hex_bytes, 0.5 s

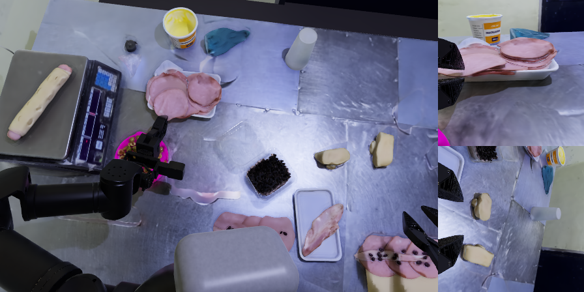R 471 751 52, -23 57 79, 96 1 27, 45. L -177 947 365, 25 47 85, -13 88 -45, 10. Camera 991, 0 96 28, 100 0 0

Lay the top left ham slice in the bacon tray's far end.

8058017FA7FA7F7805B6A8057E97FE812806802FFF
